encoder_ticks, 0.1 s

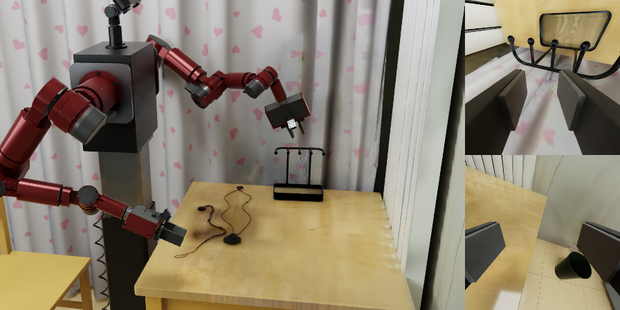R joints 52 -93 79 115 -50 -15 -154, 286 -441 172, 92 -2 -39, 10 -95 28, 78. L joints -148 -111 137 -45 0 97 43, 610 251 268, 38 31 -87, -92 2 -40, 32. Camera 566 -1712 883, -10 93 -34, 99 10 0
2641,994,2943,3356,1483,1878,293,78,368,784,3611,1533,2045,3146,2534,32

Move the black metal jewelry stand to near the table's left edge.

done
